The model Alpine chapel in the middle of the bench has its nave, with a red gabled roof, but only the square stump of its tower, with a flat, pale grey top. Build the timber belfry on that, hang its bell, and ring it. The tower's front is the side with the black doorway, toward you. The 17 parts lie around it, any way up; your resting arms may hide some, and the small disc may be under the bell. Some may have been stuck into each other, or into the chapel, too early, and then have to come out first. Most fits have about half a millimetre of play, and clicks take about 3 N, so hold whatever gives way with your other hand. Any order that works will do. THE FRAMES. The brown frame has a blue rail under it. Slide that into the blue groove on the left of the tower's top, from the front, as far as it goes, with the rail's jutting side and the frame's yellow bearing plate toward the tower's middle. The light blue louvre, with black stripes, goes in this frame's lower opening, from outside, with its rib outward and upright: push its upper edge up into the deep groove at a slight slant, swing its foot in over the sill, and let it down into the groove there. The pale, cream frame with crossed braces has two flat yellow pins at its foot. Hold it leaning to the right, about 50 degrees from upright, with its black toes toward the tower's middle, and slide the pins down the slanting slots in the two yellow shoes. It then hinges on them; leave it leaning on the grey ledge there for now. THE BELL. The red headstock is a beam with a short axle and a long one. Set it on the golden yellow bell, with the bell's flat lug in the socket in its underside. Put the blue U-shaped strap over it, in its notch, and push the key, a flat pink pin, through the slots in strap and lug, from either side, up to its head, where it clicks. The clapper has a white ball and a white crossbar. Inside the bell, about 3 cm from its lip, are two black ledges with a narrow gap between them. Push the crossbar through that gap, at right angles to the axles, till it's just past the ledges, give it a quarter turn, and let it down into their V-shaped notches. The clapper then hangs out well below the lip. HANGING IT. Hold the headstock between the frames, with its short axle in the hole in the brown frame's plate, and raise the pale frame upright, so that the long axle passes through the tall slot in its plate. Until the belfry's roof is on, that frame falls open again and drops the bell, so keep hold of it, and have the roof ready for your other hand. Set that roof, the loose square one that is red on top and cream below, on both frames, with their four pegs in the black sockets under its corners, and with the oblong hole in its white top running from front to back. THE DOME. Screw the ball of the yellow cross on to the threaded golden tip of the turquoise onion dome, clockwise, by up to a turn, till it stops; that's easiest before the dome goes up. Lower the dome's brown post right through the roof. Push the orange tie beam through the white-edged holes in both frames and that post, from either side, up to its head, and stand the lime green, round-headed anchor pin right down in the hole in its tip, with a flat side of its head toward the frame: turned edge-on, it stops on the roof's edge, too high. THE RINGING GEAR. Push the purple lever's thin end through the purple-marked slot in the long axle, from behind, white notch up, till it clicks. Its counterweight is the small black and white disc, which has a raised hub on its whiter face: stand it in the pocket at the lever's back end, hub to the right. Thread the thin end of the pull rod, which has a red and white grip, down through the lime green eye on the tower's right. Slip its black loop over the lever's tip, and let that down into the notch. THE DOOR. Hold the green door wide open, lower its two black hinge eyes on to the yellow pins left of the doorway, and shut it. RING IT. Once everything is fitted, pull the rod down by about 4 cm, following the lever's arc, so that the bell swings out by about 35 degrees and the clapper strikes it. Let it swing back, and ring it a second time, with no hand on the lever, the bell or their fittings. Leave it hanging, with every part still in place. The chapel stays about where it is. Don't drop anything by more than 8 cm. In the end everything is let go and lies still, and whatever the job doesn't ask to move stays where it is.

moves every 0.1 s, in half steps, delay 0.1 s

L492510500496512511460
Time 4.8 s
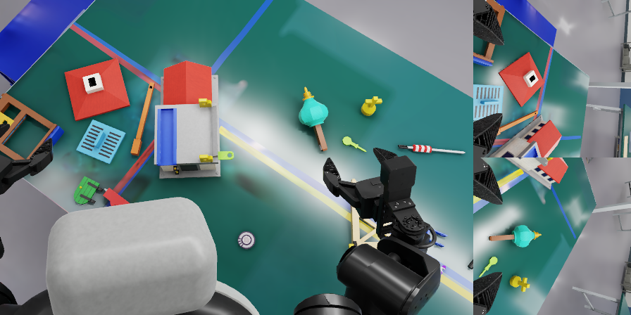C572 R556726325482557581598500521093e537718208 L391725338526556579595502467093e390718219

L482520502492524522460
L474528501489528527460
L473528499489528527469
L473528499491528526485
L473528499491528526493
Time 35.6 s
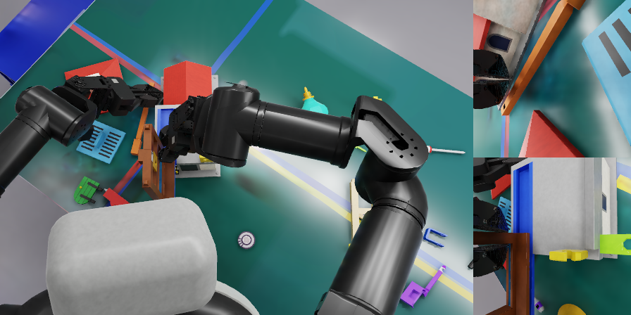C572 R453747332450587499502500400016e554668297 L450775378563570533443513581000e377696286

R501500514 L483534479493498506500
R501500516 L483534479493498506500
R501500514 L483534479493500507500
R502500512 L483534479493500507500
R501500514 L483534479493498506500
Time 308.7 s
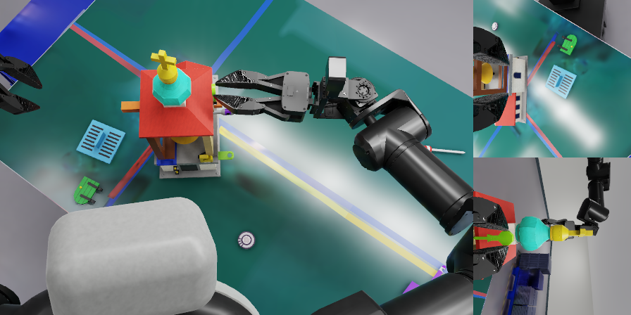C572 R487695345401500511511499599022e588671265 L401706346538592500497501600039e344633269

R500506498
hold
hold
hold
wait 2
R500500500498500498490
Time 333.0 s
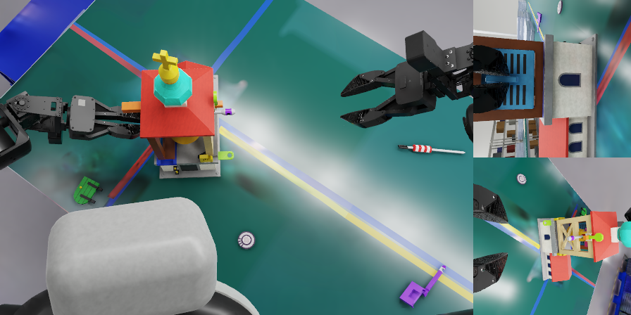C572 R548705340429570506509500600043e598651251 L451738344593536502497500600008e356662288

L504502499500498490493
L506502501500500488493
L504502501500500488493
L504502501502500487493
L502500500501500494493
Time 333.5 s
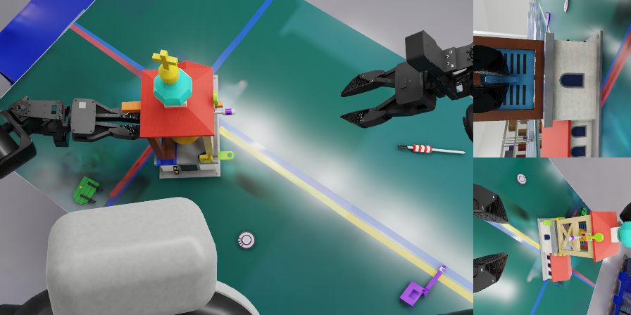C572 R548705340429570506509500600043e598651251 L452738344596526503497500600008e358666289

hold
hold
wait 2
L500502500
L500506500
L500506500
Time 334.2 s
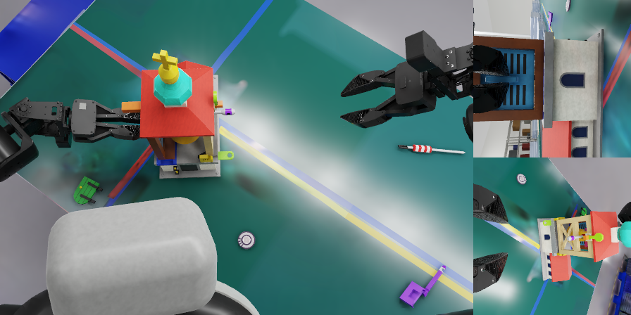C572 R548705340429570506509500600043e598651251 L452738344597526503497500600008e358668289

L500504500
hold
hold
L500502500500500500522
L500502500500500500522
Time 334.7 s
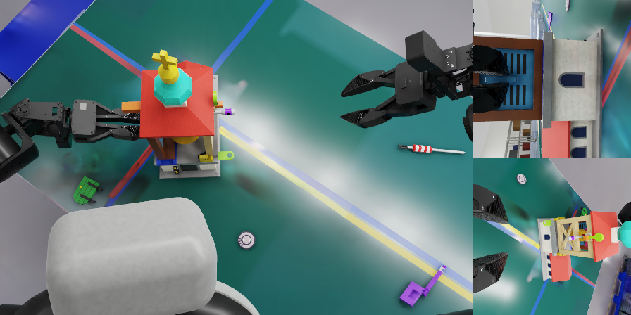C572 R548705340429570506509500600043e598651251 L452739344597526503497500600009e358668289

L500502500500500500519
L498500500500500500508
hold
hold
hold
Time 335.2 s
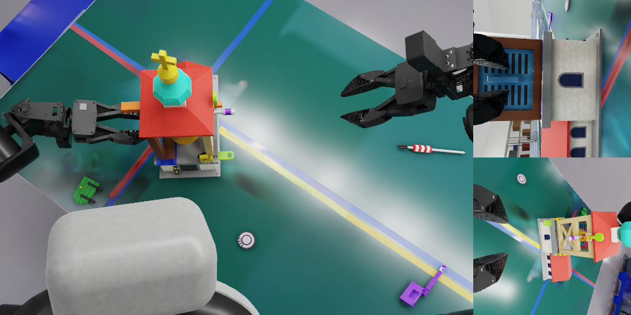C572 R548705340429570506509500600043e598651249 L452739344597526503497500600028e358668288

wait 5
R512516477499506496533 L475494499
R525530454496510493533 L453488499
R523526461495506495526 L460492504
R519526462497506495510 L462494504500498510500
R523532451496510491500 L453492499500500520500
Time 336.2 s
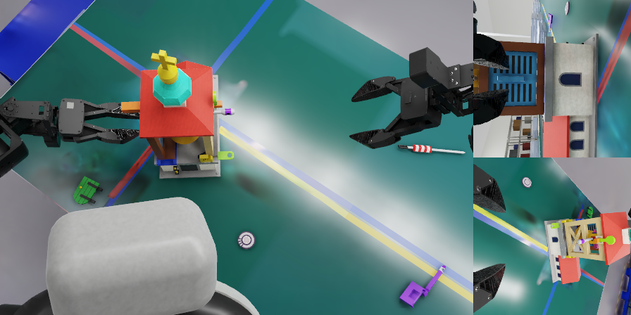C572 R552710334432573509514501599075e600650242 L444738343596528502497500600028e355665285

R532540438494512489500 L442484504500498522500
R529538441494510491500 L444484505500500522500
R531538441494510491500 L444486503499500525500
R529538441494510489500 L445486503500500522500
R529538439496510489500 L445484503500500522500
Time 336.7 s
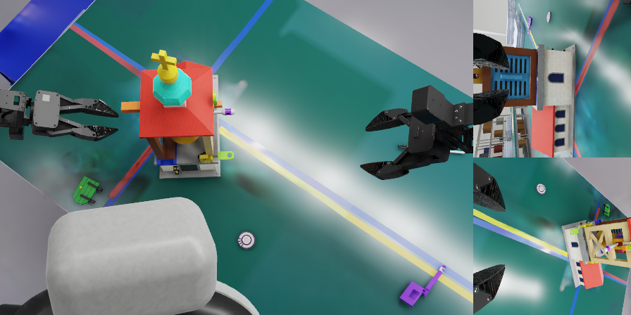C572 R561720318441580512525504597076e600646227 L428735344586550503497500600028e347655278

R529538439496510491500 L444488503499500525500
R531538439494512491500 L446484505500500522500
R529538441494512491500 L446486505500500522500
R529538439494512491500 L444488503501500524500
R529538439494510491500 L446486505501500524500
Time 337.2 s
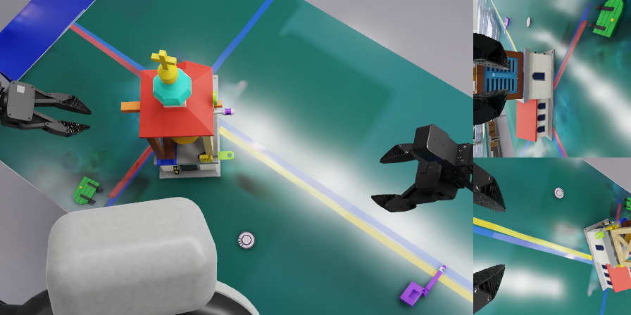C572 R569729304450585515535505593076e599643214 L413733345573568502497500600028e343649272

R529538439494510491500 L448486504500500522500
R529538439494512491500 L446488505500500522500
R529538439494512491500 L446488505500500522500
R529538439494510489500 L470490502501500514500
R529538439494510489500e486470472 L494494501
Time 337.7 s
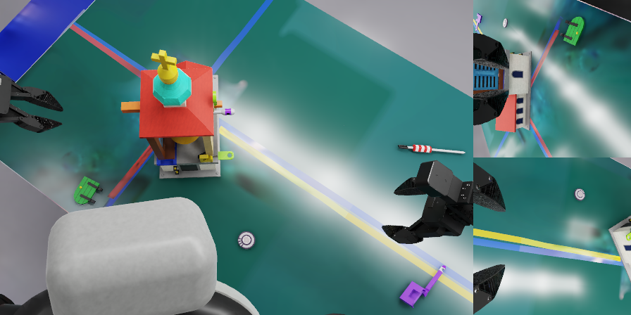C572 R577737292458590516544505590076e596639206 L401731346561579502496500600028e342647268

R529536439494512491500e487470476
R530536437494512491500
R528538437494510491500
R527538440494510491500
R527536440494510491500
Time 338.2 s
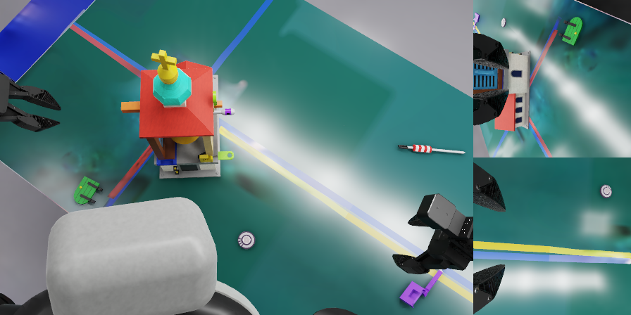C572 R585746278468593516553504585076e593633200 L402730346561579502497500600028e341647268

R528536437494512491500
R529536439494512491500
R527538440494512491500e493480495
R527538440494512491500e494480499
R525534440494510491500
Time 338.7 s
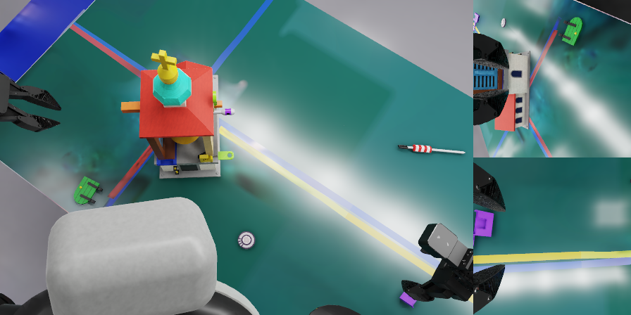C572 R592755264478596515561502579076e591630196 L402730346561579502497500600028e341647268

R518522460495506495500
R513522471497506496500
R513526475497506496500
R509526474497504496500
R510522480497504496500
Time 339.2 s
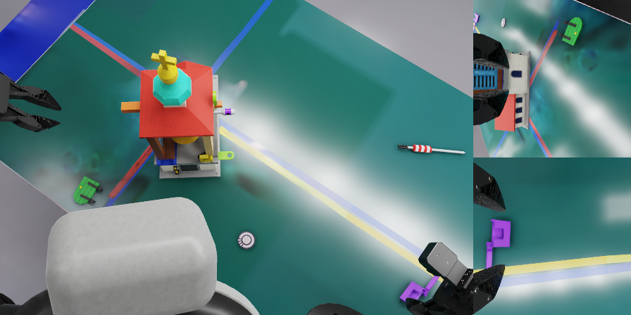C572 R596761257483598514565501576076e590630196 L402730346561579502497500600028e341647268

R507518482
R505514487498502498500
R504510489
R504510491500502498500
R506510489
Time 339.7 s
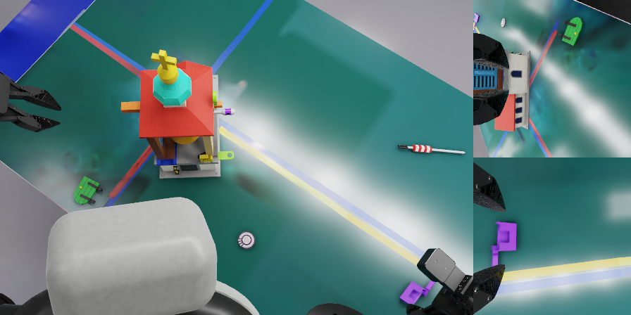C572 R597764254484598513567501575076e591630197 L402730346561579502497500600028e341647268

R504510489500502498500
R504508491
R503506493
R501502496
hold
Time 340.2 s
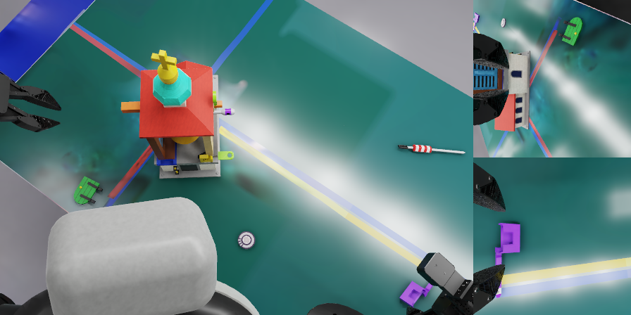C572 R598766252485598513567500574076e591631197 L402730346561579502497500600028e341647268

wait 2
R498518502
R495530503
R493528504498500500500
R496522503
R499520504
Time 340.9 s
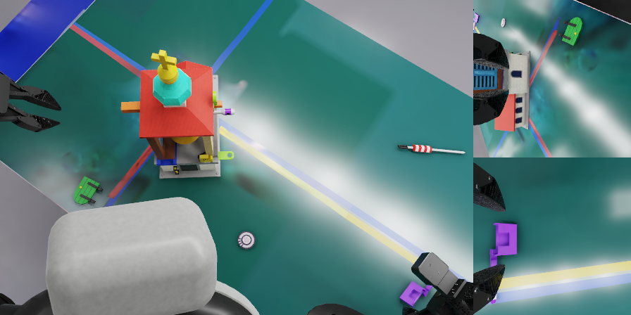C572 R597771253485598512567501574076e593634200 L402730346561579502497500600028e341647268

R498520502
R498516502
R498512502
R498512502
R498512502
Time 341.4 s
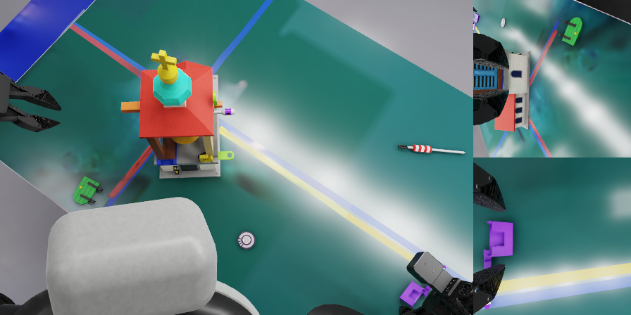C572 R596775253486598512567501574076e594636202 L402730346561579502497500600028e341647268

R498512502
R500508502
hold
hold
hold
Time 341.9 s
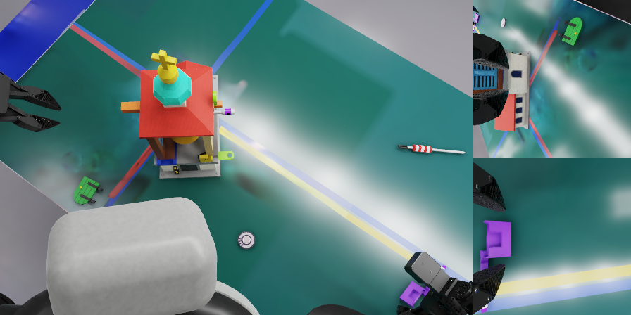C572 R596776253485598512567501574076e595637203 L402730346561579502497500600028e341647268

R500500502500500500460
R500500502500500500460
R500500502500500500460
R500500500500500500460
R500500500500500500460
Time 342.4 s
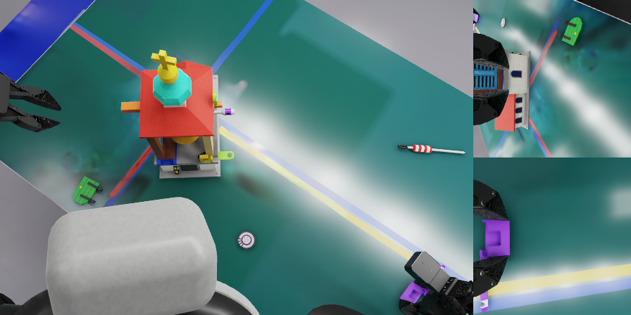C572 R596776254485598512567501574050e595637203 L402730346561579502497500600028e341647268

R500500500500500500460
R500500500500500500460
hold
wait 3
R499468506500494500490 L498474488499500486514
R498438513500488502490 L495446475501500473514
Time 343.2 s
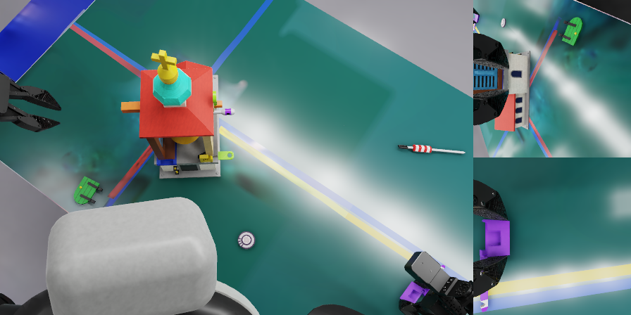C572 R596773254485598511565502576050e595636203 L402727344566575501498501600035e340648265

R499440535504476501490 L496438472501498465511
R497456547506466501490 L509438472503498463500
R497466554504462501490 L534464475501498465500
R502470553504464501490 L556486476500498467500
R502480538504476501490 L547502478500500478500
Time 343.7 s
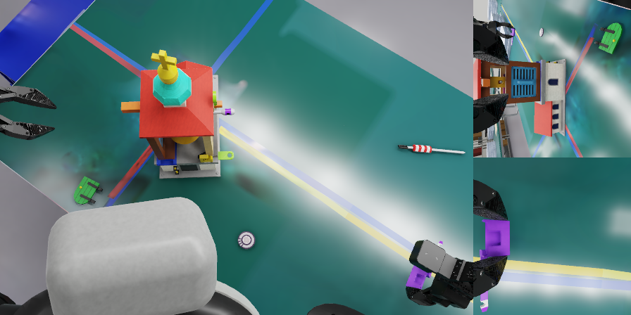C572 R595763264480597510543499590050e594634203 L409716339584554503497499600042e338651259

R501482536504478501490e509498523 L549508480500502478500
R498478543504470501490e509502527 L562506481498500472500
R501482535504476501490 L545514483496500480500
R503482536504478501490 L545516481498500478500
R501480545504470501490 L558510484500500471500
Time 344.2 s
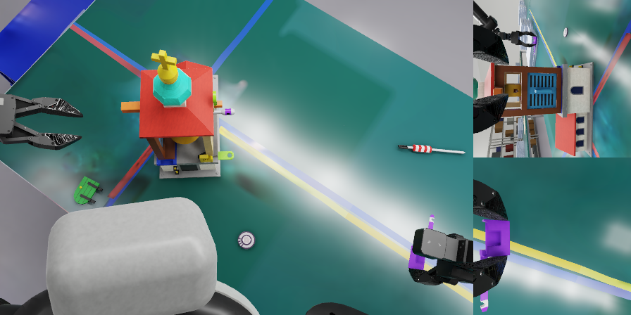C572 R595758274476597508520496598050e596636208 L424716335595532504497499600042e341653265

R500482543506476501490 L545518483498502480500
R502482540506478501490 L545518483498502480500
R501478545506470501490 L558510486498500472500
R500482543506478501490 L547518482496500478500
R501484536506480501490 L548518484496500482500
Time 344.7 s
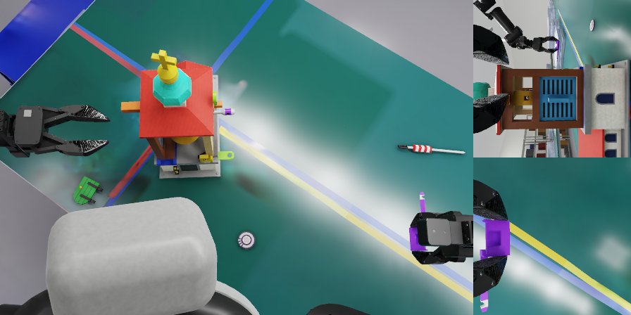C572 R594753284473596508500491600050e598639213 L436718331599513502498500600042e346658274

R499484535505476503490 L559510490500500480500
R498482543507476503490 L569508486500502478500
R498480549509472502490 L537508493500500488500
R495476556511466502490 L510508498
R490474563511464502490 L497502505
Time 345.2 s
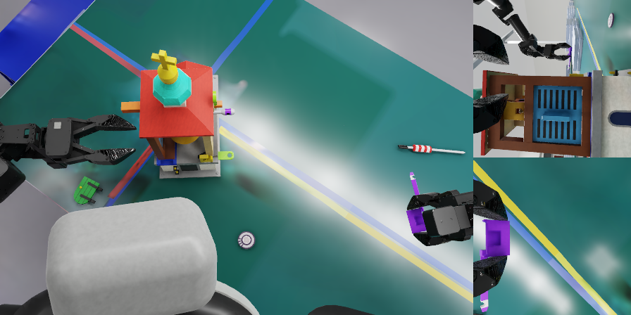C572 R592749294468595506475485596050e600644222 L446720329600501503497501600042e351665281

R488474564511464502490
R482476563513464504490
R480478563513464504490
R477480560513464504490
R473480560513464505490
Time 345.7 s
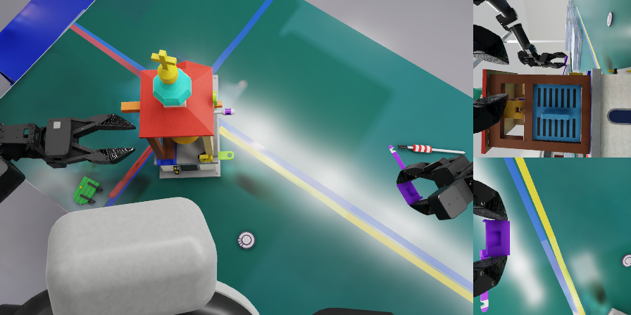C572 R587743308463593504446475580050e600652237 L446720330600501503497500600042e351665281

R471482557513464505490
R467484558515466503490
R465486550513470504490
R467488541511474504490
R474492534509478504490
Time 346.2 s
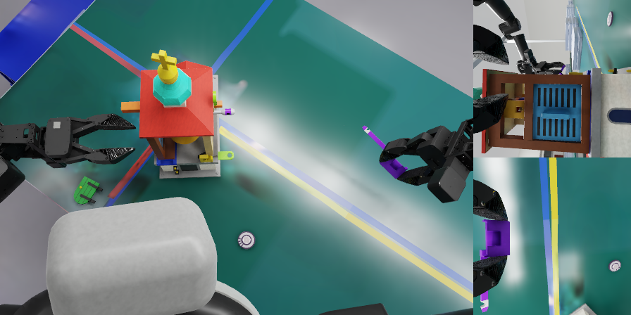C572 R578740320458591502425464556050e596658253 L446720330600501503497500600042e351665281

R484494522507488503490
R487496517506492501490
R486496513504490501490
R482496514505488503490
R488498513504492501490
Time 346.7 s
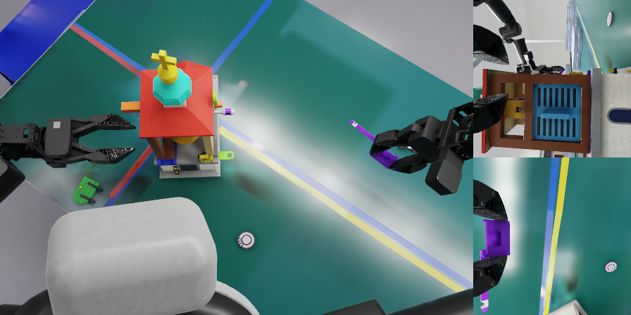C572 R574739324456590502421461547050e594660259 L446720330600501503497500600042e351665281

R490498510504494501490
R489498508502494502490
R489498508502494502490
R491498508502494502490
R491498508502494502490
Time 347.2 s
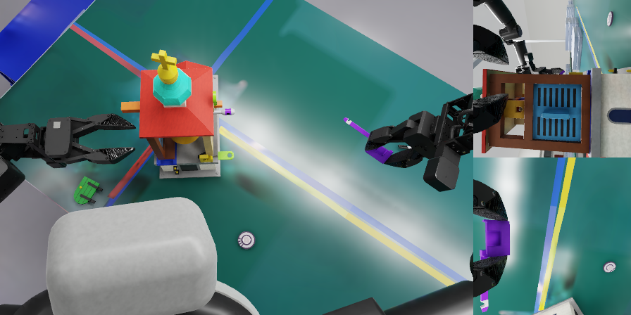C572 R572738326456590501419459542050e592661262 L446720330600501503497500600042e351665281

R495498505
R498498502
hold
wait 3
R479498517507486503490
R457496531513470505490
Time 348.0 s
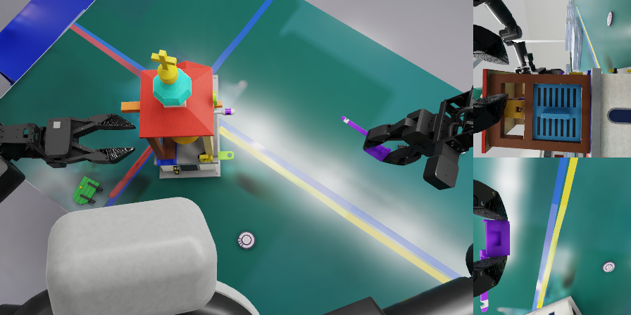C572 R569739328454589501417456535050e590659267 L446720330600501503497500600042e351665281

R444488544518464507490
R447488541519460504490e478460545
R439488543522456506490e477474539
R437488543520458506490
R438492537519462504490
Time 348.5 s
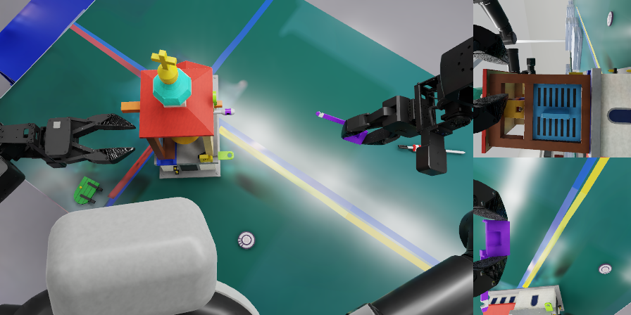C572 R557737337449586500414449503050e586654274 L446720330600501503497500600042e351665281

R440494537520464506490
R442494534518464507490
R443496532517464505490e480480524
R443496532520464506490e482478522
R451498530519466504490
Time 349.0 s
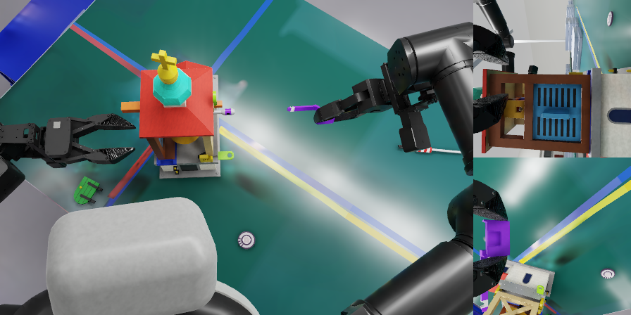C572 R542735347444583498422446468050e581652281 L446720330600501503497500600042e351665281

R449500531517466505490
R443498532518466507490
R443498532520468508490
R447498531522468508490
R447500529520468506490
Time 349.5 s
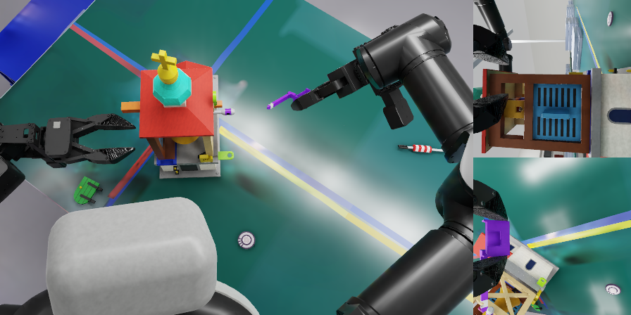C572 R529734356439579497439451437050e576651286 L446720330600501503497500600042e351665281

R443500530520468506490
R446500533520468508490
R447502531520470508490
R449504531522470508490
R447500531522470508490
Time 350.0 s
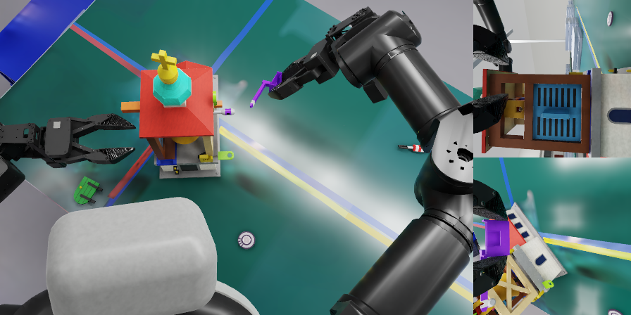C572 R514733365435576494467464413050e568654292 L446720330600501503497500600042e351665281

R447500533522472508490
R446500533522472510490
R469502518511484506490
R475504515509488504490
R471500520513484505490
